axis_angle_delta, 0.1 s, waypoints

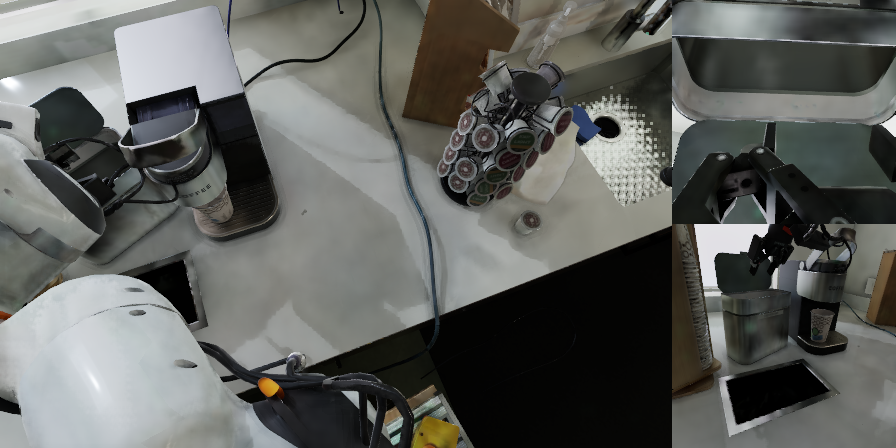R 735 246 284, 55 18 -82, -30 95 1, 70. Camera 226 -51 860, 32 -17 -93, -47 -88 0

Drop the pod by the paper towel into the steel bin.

position: -7.7 -3.0 1.5; rotation: -0.58 0.58 0.57 0.5; gripper: 7.0
